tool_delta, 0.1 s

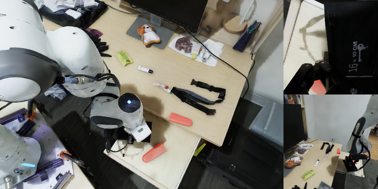R -40 939 275, -1 100 0, 13 0 99, 67. Camera 931, 0 89 45, 100 0 0

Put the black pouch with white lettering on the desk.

R510501465500500500460
